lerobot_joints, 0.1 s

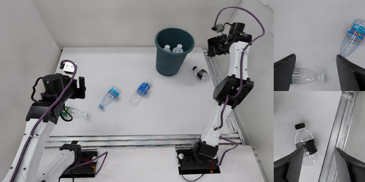R joints -19 135 144 -60 -16 -31, 546 -464 202, 67 6 -74, 25 -96 14, 50. L joints -6 51 54 -33 1 5, 288 283 245, 86 -9 -51, -14 -99 -6, 67. Camera -108 11 854, 52 -2 -86, -2 -100 1
{"right_j1.pos": -19.5, "right_j2.pos": 135.1, "right_j3.pos": 143.7, "right_j4.pos": -59.7, "right_j5.pos": -15.6, "right_j6.pos": -30.9, "right_grip.pos": 53, "left_j1.pos": -5.6, "left_j2.pos": 51.2, "left_j3.pos": 53.8, "left_j4.pos": -33.2, "left_j5.pos": 1.0, "left_j6.pos": 5.4, "left_grip.pos": 71}

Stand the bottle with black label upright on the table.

{"right_j1.pos": -20.1, "right_j2.pos": 141.1, "right_j3.pos": 143.6, "right_j4.pos": -64.6, "right_j5.pos": -18.3, "right_j6.pos": -37.8, "right_grip.pos": 53, "left_j1.pos": -5.6, "left_j2.pos": 51.2, "left_j3.pos": 53.8, "left_j4.pos": -33.2, "left_j5.pos": 1.0, "left_j6.pos": 5.4, "left_grip.pos": 70}
